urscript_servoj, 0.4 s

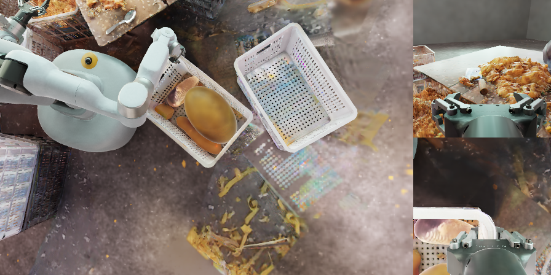R joints -77 12 9 92 6 -23 -48, 313 -498 245, 9 5 -99, 90 -42 6, 32. L joints 105 -79 -33 -128 -9 14 4, 416 201 438, 95 -15 -28, -15 -99 0, 102. Camera -41 -905 1438, -1 14 -99, 26 -96 -14
servoj([-1.3371, 0.2155, 0.1534, 1.5985, 0.1094, -0.4065, -0.8317]) # right
rq_move(175) # right
servoj([1.8271, -1.3801, -0.5677, -2.2391, -0.1654, 0.2403, 0.0705]) # left
rq_move(0) # left

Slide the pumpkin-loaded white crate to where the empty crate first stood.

servoj([-1.3721, 0.2051, 0.1385, 1.6149, 0.1283, -0.4070, -0.8528]) # right
rq_move(179) # right
